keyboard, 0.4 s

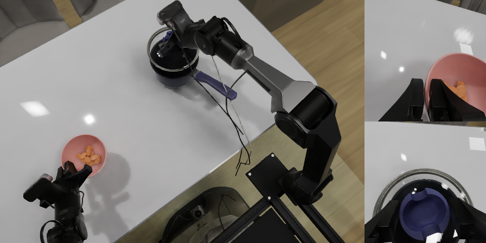R -29 595 440, -44 76 48, 74 0 67, 59. L -334 678 67, -41 56 72, 79 -18 59, 5. Camera 772, 0 96 29, 100 0 0

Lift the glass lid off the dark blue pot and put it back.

R> d25 w22 e4 x41 L> a5 r25 w31 i4 e1 j2 x5
